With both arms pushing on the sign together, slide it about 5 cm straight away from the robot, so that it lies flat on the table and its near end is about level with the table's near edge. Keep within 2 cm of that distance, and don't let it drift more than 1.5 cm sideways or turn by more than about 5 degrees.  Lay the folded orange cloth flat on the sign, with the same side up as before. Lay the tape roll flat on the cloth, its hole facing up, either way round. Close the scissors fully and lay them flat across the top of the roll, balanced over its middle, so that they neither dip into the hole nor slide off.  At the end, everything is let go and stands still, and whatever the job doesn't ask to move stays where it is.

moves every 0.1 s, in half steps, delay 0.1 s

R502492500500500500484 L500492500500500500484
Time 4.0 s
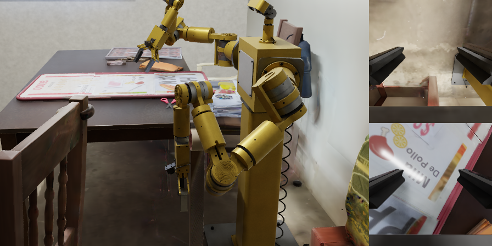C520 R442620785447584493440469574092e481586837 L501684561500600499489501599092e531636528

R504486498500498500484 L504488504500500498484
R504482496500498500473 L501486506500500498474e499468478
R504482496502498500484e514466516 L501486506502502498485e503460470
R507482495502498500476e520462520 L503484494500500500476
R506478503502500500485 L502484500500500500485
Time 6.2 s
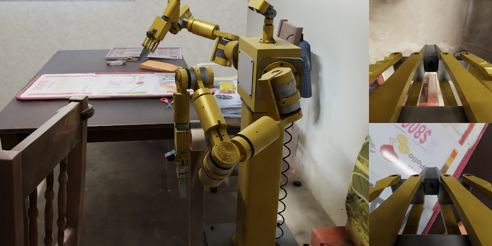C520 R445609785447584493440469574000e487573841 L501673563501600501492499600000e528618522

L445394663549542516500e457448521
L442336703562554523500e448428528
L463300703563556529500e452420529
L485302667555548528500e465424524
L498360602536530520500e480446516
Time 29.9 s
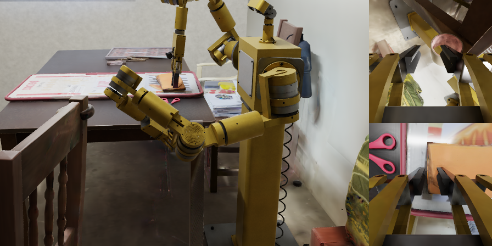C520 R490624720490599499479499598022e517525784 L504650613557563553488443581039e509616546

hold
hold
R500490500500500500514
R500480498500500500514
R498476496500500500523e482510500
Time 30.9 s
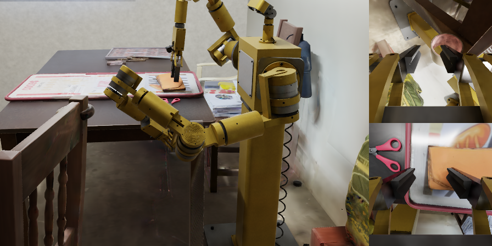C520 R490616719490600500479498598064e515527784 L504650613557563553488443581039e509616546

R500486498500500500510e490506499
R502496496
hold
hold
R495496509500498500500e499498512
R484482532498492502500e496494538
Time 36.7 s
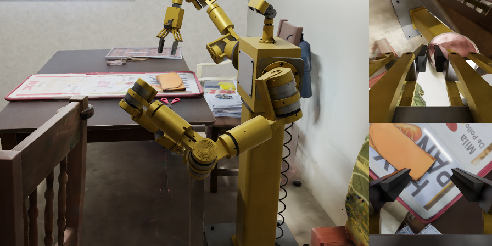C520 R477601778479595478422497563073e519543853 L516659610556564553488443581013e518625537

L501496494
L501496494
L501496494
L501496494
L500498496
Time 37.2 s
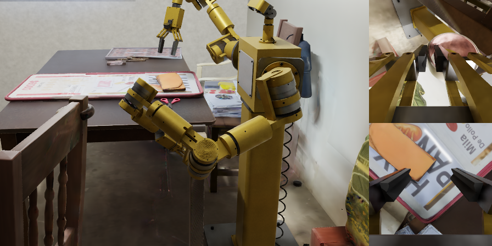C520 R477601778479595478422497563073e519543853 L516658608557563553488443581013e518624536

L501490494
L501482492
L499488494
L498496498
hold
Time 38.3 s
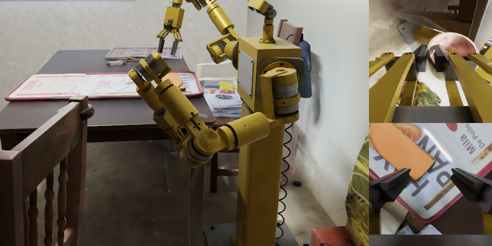C520 R477601778479595478422497563073e519543853 L504637601528579555534438571013e519611530

L445352455511526600490e529418455
L471402469505514565490e524448469
L490458485501504526490e512480485
L496490496
hold
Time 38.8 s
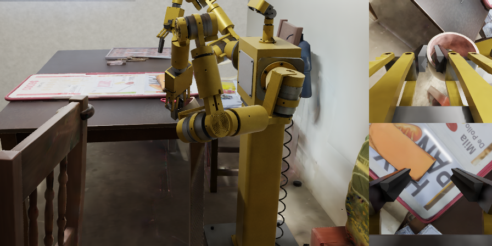C520 R477601778479595478422497563073e519543853 L496616595495582557569461562013e522597523

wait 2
L495498509e496498504
L479492540502500500490e482492520
L461486578504500498490e463484540
L444482616506500499490e449474563
L432480651506502501490e440466586
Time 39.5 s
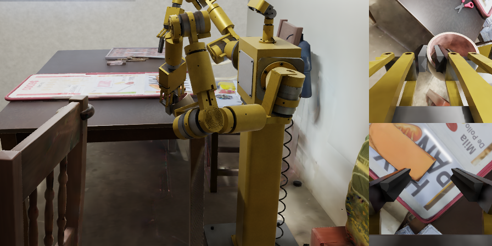C520 R477601778479595478422497563073e519543853 L488613610494580560568459561013e516594532

L427482681504502504490e435460607
L428488707501502508490e437454628
L436494726501502512490e445452643
L448500738498504518490e458454656
L464506741497506524490e475456664
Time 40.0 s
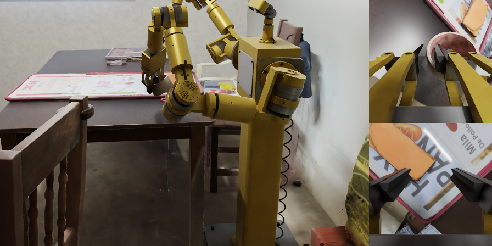C520 R477601778479595478422497563073e519543853 L468609663486577563572464560013e504584562

L482508742499508528490e491460664
L501510734498512532490e508466660
L521510718498514536490e521472653
L537508700498516536490e532478639
L549506673500518532490e537484619
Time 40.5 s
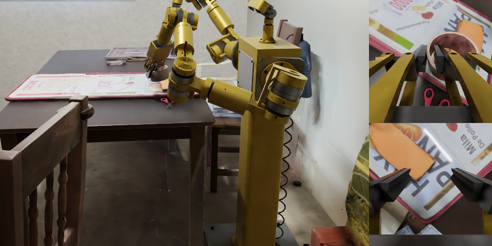C520 R477601778479595478422497563073e519543853 L466610721470570565584487553013e504576599

L550504641501516526490e535490595
L545504602500512520490e530494570
L531504560501508512490e519498540
L515502524e506500515
L504502504
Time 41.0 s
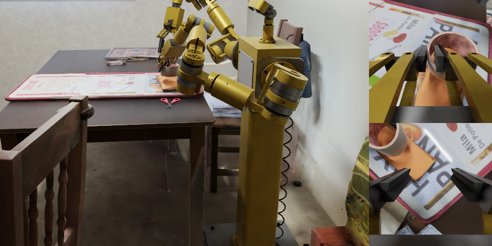C520 R477601778479595478422497563073e519543853 L474610744466564569589500545013e510574616

hold
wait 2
L500508500
L500516500
L500522500
L500522500e497494492
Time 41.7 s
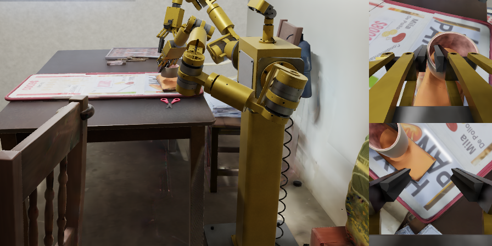C520 R477601778479595478422497563073e519543853 L475612744465564569589500545013e510575615

L500522498e499490490
L494520495
L496512498500500500520
L498506500500500500520
L500500500500500500517
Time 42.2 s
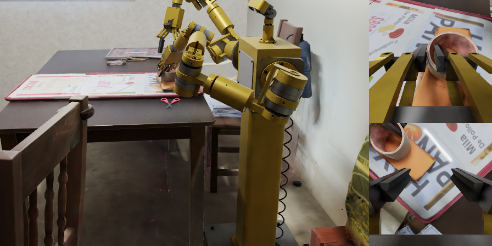C520 R477601778479595478422497563073e519543853 L474616744465564569589500545028e509575614

hold
hold
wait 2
L500492496
L503486494
L503480494e507470493
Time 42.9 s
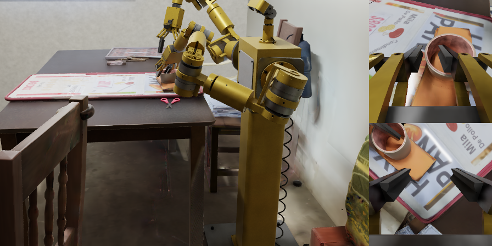C520 R477601778479595478422497563073e519543853 L475615744466564569589500545031e509574614

L503478494e507466493
L497476490
L501478492
L503480494
L503478494
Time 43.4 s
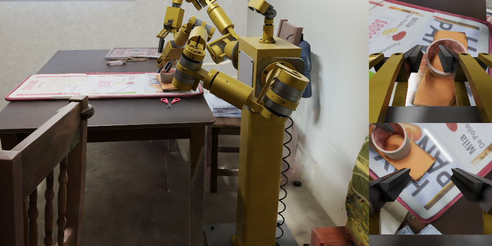C520 R477601778479595478422497563073e519543853 L476610742466564569590500545031e510569612

L503478492e509472493
L503478492e509470493
L497486494
L498494500
hold
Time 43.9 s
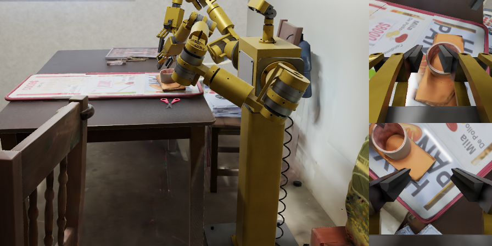C520 R477601778479595478422497563073e519543853 L476607741466564569589500545031e511565609

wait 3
L494498485498498498500e499498494
L476496449497492492500e488498468
L453492400498486482500e478500433
L443488352499482474500e469504400
L447486317497480470500e470510374
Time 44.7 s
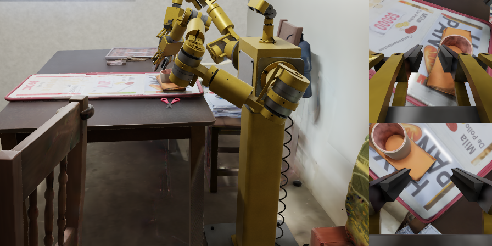C520 R477601778479595478422497563073e519543853 L469606721468570564585491552031e508565597

L461488294498484468500e476518358
L483488283502486466500e488524346
L503488279504490468500e500532341
L520488289503494472500e513534353
L532490310503496476500e523534370
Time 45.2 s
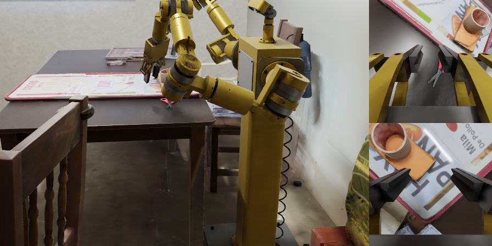C520 R477601778479595478422497563073e519543853 L469605667485578560574468559031e506571564

L538494341502498482500e528532393
L534496381503500488500e526528418
L520498430503500494500e518520450
L505498472e508508479
L501498494
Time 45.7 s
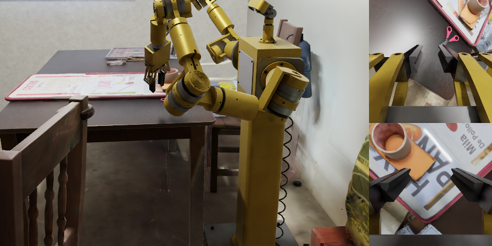C520 R477601778479595478422497563073e519542852 L477604641492579561570461559031e510576544

hold
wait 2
R495498493502498500500e497496494
R483488476504496502500e487484472
R468478450507490507500e474470443
R457476423511484507500e462462411
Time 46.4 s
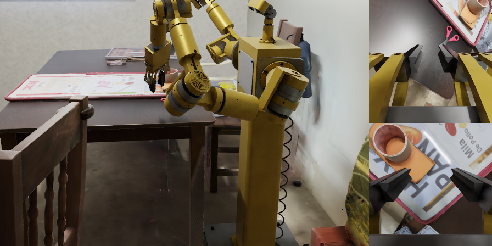C520 R474598774477595480420493559073e515539844 L477604641492579561570461559031e510576544

R452480392513480508500e451462380
R456492360513474506500e444468355
R469510333514468502500e443484332
R487532315512466499500e447504317
R511556304511464495500e455524312
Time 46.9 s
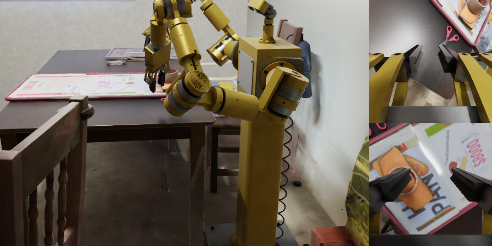C520 R463597737476596484409483537073e504535810 L477604641492579561570461559031e510576544

R537578305509464489500e469544311
R562594314510464485500e483560319
R580602334508466483500e499568337
R591600359506472483500e510568364
R587588391504476482500e514562393
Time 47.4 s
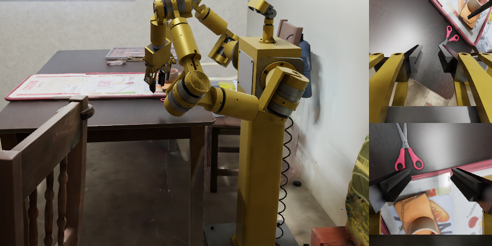C520 R477618693492599486401493508073e500546770 L477604641492579561570461559031e510576544

R575570422504482486500e515550423
R547544457503490492500e511530455
R522518482500496496500e504512482
R504504496
hold
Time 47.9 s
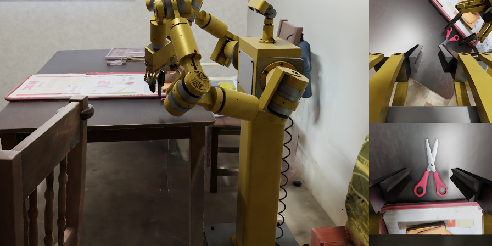C520 R487627683499599487400499499073e502554757 L477604641492579561570461559031e510576544

hold
hold
R500504500500500500488
R498508500500502500488
R498512500500502500484
R498516500500500500493
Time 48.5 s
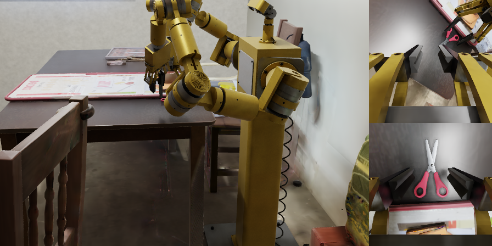C520 R487628682499599486400499500059e501555757 L477604641492579561570461559031e510576544

R500520502
R500522502
R500516502
R500512502
R500504500500500500488
